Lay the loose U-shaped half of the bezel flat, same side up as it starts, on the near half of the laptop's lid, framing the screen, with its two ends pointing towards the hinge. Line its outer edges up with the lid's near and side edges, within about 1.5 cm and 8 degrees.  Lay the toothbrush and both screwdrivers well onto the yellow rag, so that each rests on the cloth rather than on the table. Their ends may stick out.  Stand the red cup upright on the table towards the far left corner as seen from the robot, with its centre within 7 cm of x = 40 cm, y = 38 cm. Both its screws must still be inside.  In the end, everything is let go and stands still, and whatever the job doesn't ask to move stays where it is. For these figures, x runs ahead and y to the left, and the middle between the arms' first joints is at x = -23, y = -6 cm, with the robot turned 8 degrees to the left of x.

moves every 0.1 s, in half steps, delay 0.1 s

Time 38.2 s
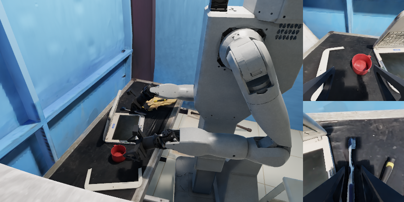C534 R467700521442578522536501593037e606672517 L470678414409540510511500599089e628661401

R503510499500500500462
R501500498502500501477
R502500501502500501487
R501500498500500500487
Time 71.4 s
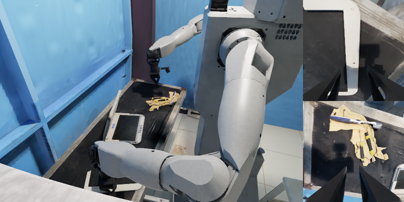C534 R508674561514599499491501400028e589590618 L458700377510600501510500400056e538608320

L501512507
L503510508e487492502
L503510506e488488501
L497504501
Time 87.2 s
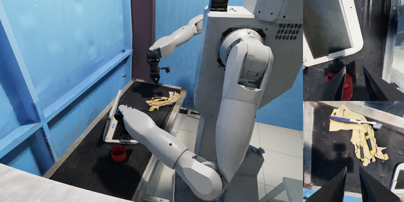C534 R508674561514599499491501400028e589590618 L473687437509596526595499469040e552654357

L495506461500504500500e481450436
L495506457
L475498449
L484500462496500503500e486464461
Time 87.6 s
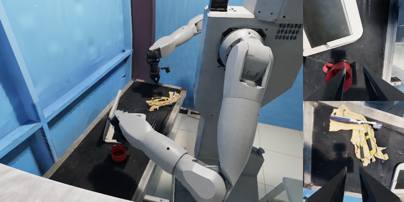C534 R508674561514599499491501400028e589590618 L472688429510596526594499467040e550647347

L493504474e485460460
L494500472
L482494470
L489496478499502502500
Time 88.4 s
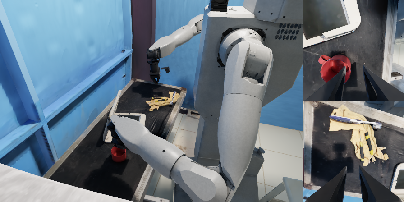C534 R508674561514599499491501400028e589590618 L471690422512596525594498465040e547639338

L493498496
hold
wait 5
L494518495
L488536494
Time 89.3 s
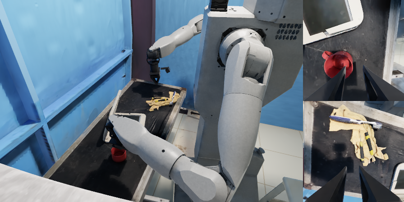C534 R508674561514599499491501400028e589590618 L469689421510596525594499466040e546638338

L493550496
L501548503
L505532512e499502502
L505514512503502499460e496498498
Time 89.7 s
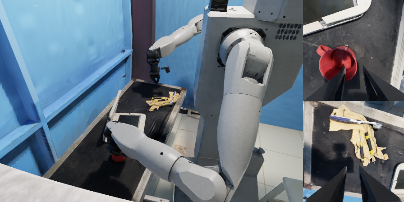C534 R508674561514599499491501400028e589590618 L466697418508597523594500466040e546639339

L504502505503500499460
L494492499502498501475
L497496501500500500494
L504500502500502500494
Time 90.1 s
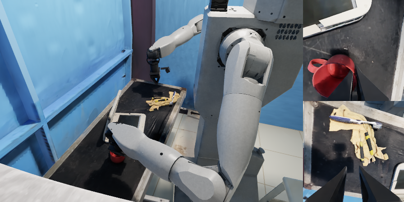C534 R508674561514599499491501400028e589590618 L467698420509597524594500466006e546639339

L504500502500500500494
L502486501
L500472500
L500458500
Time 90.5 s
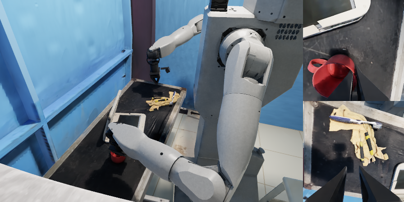C534 R508674561514599499491501400028e589590618 L468698420509597524594499466006e546638338

L500452500
L497466501
L497484501e491486491
Le492490494
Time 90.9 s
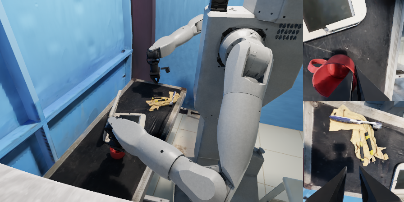C534 R508674561514599499491501400028e589590618 L467691420509597524594500466006e545636337

hold
hold
hold
hold
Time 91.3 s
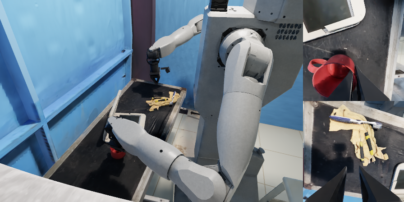C534 R508674561514599499491501400028e589590618 L468691420509597524594499466006e545635336

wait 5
L473500486
L447500472
L429500463
L427496466
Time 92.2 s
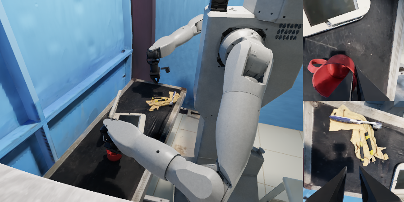C534 R508674561514599499491501400028e589590618 L462691416509597524594499466006e542634337

L431496473e460488513
L434498479e456486515
L430496475
L427494471
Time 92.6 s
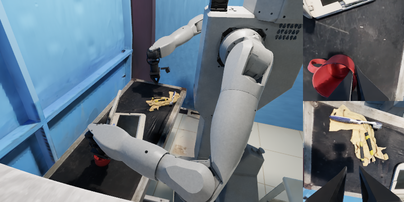C534 R508674561514599499491501400028e589590618 L449691408509597523594499466006e535632339

L430496475
L432498478
L432500478e453486525
L436498480e454482523
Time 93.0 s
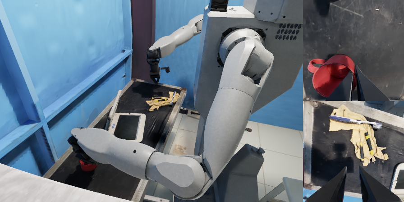C534 R508674561514599499491501400028e589590618 L435690401509597523594500466006e528630342

L455494490
L464504495
L471518499
L474526498
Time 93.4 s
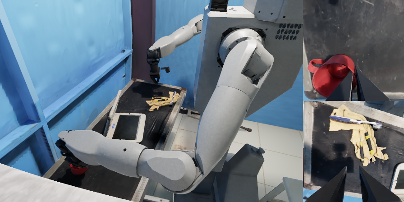C534 R508674561514599499491501400028e589590618 L426690396508597524594500467006e522628345

L480522503
L482516504e480494512
L484512505e482490509
L489504503
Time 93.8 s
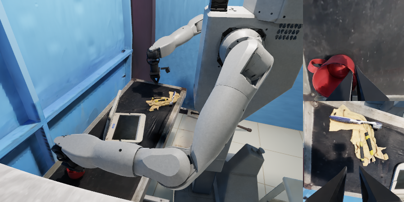C534 R508674561514599499491501400028e589590618 L422695395509597523594499466006e520628348

L493504501
L495510504
L499518506
L500520509
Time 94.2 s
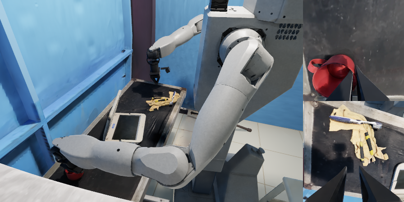C534 R508674561514599499491501400028e589590618 L421696394509597523594500467006e519627348

L501512512
L502508513
L503506511501502498524
L503506511501502498524
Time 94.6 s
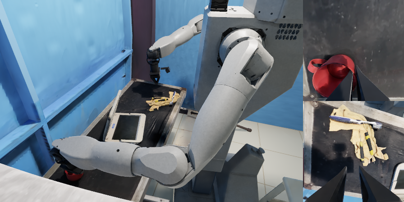C534 R508674561514599499491501400028e589590618 L421697394508597524594500467008e518628349

L503506511501502498519
L502504510
L503502504
hold
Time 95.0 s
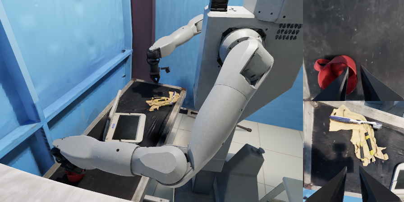C534 R508674561514599499491501400028e589590618 L421698396509597524594500466028e518628350

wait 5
L500464500
L500430500
L512406495
L520394474
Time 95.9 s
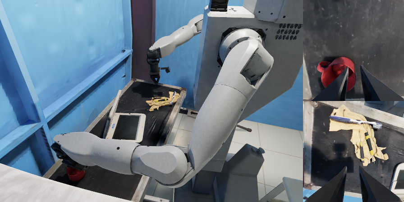C534 R508674561514599499491501400028e589590618 L423692398511596524594498465028e519627348

L544402460
L559414456e544440415
L544452471e531456442
L521484477
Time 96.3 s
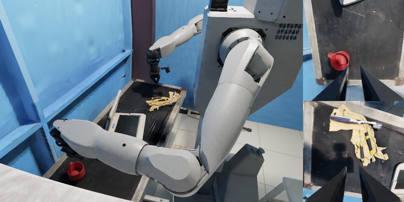C534 R508674561514599499491501400028e589590618 L429672394509596525594500465028e523619337

L500496487
hold
hold
hold
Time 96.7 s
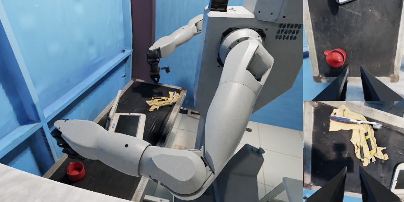C534 R508674561514599499491501400028e589590618 L431671392509596525594500466028e525616334

hold
hold
hold
hold
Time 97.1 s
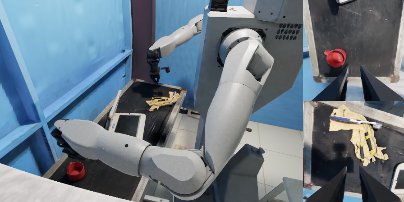C534 R508674561514599499491501400028e589590618 L431671392509596525594500466028e525616334

hold
hold
hold
hold
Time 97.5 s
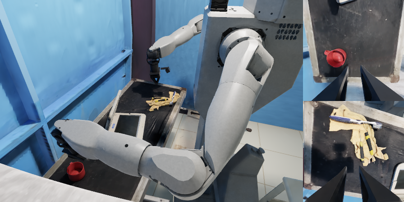C534 R508674561514599499491501400028e589590618 L431671392509596525594500466028e525616334

hold
hold
hold
hold
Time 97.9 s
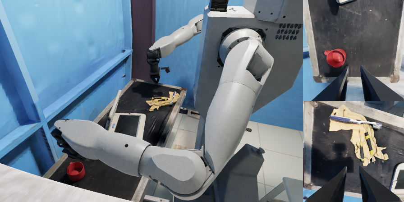C534 R508674561514599499491501400028e589590618 L431671392509596525594500466028e525616334

done
